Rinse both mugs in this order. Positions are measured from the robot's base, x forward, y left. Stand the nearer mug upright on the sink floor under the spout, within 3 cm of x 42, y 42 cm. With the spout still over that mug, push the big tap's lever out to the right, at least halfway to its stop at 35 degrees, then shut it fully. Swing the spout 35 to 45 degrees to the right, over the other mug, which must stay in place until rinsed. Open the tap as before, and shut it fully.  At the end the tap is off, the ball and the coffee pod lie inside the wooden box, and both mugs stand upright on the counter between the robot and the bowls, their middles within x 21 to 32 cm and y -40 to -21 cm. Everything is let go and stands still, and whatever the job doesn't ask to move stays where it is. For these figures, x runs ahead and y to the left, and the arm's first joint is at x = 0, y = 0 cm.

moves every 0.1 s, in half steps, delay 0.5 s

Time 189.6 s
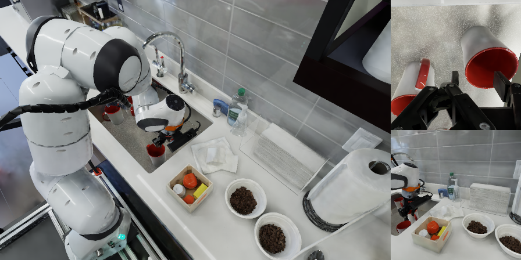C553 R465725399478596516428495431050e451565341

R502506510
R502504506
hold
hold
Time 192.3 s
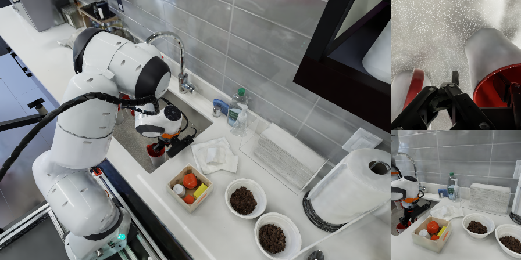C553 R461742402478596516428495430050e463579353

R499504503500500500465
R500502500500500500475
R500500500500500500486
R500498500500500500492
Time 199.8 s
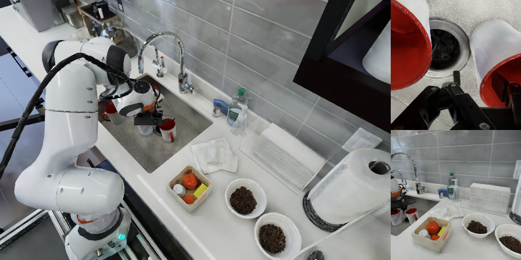C553 R441744452495596527400496498046e432592374

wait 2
R502464489
R505430479
R516390468503502501500
R524360456504502505500
R551358461509504512500
R578368468513506516500
R601382474517508521500
R612394480520508524500
R609398481525508527500
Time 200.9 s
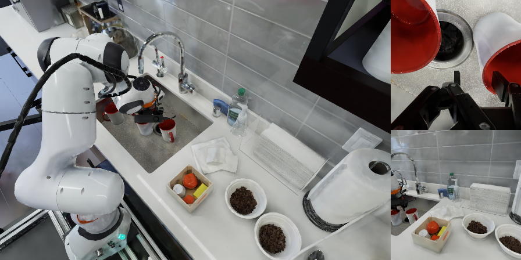C553 R444737453497595530400497498046e433588371

R599398485528508528500
R591394486532508528506
R586390488534508527506
R584384491539508528508
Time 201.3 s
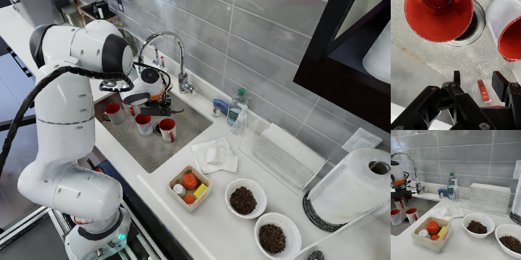C553 R460716452493592539400492502046e442575358

R584382491541510527500
R555414504535508523500
R524448518529506519500
R496478529521504515500
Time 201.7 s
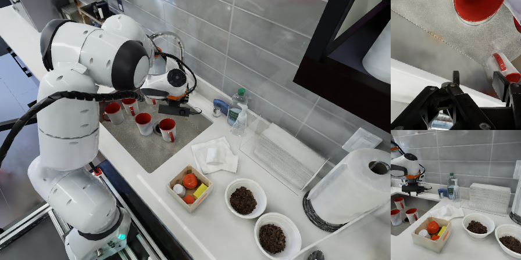C553 R476705450486585550402481505050e452570348

R481494535518502514500
R484500536516502513500
R492502535516502513500
R499502535515504511500
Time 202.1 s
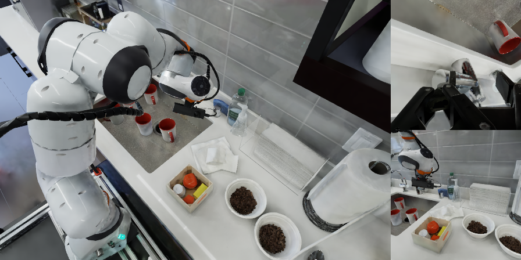C553 R491691448481574565405470506056e456565339

R499500530514502509500
R497498525512502508500
R495494521509500507500
R496492517508500505500
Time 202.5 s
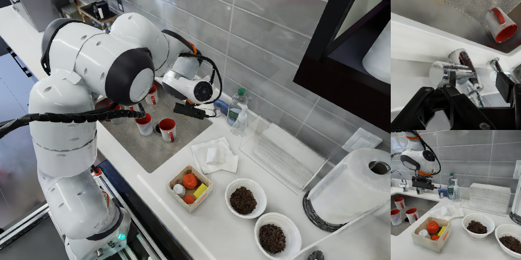C553 R490690450479568570406465506056e458566338

R496492517508500505500
R493492516507500506500
R496496512506500504500
R497498508
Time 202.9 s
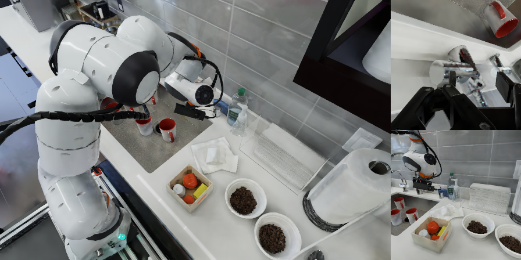C553 R491691452478565573407463506056e460567339

hold
hold
hold
hold
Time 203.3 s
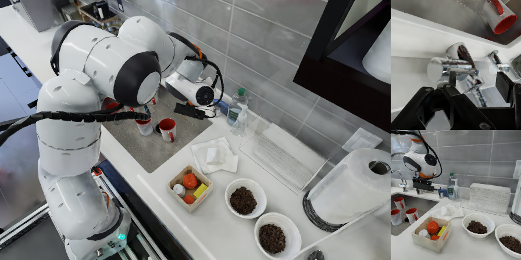C553 R491690454477563574408461505056e460568340

hold
R495512515
R488524530
R485534540
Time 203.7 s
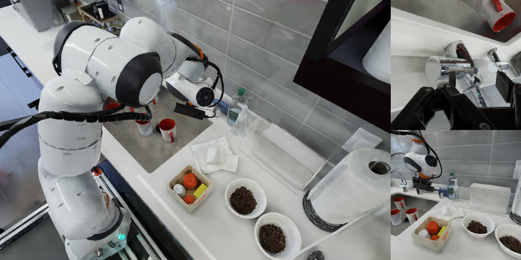C553 R490690455477562575408460504056e461569340

R487542544
R498540533
R509534524495504498500
R525528514494504496500
R534524506496504495500
R545524495496502495500
R551524487494502496500
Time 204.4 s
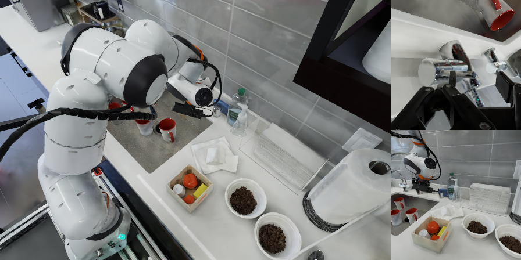C553 R488692460475560576409459502056e463571343

R551522482494500496500
R539518485494498496500
R532516490
R527516492
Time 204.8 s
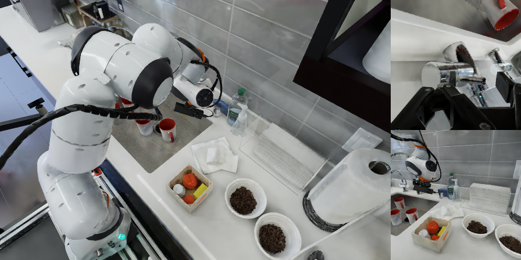C553 R489695462475560576409458503056e466574345

R525516492
R525516492
R527516492
R527516492
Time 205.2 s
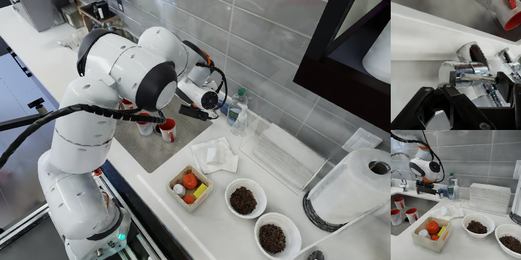C553 R496697460477560576409460505056e468576345

R523514493
R515512494
R511508496
R507508495
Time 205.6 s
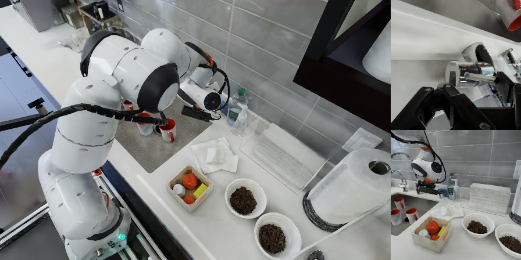C553 R498698460478561576408460505056e469577345

R505506496
R505506496
R505506496
R503506497
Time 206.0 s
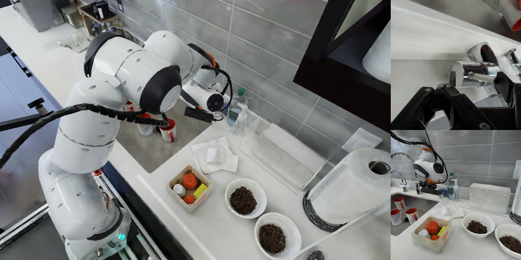C553 R501699460478561576408461504056e470578345

R501504497
hold
hold
hold
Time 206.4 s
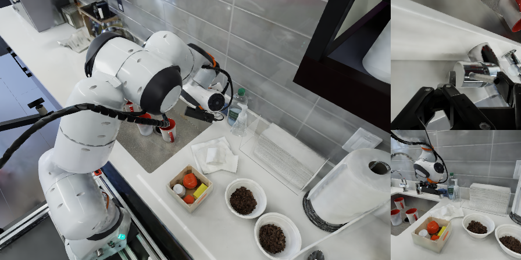C553 R501700459477561576408460504056e470578345

hold
hold
hold
hold
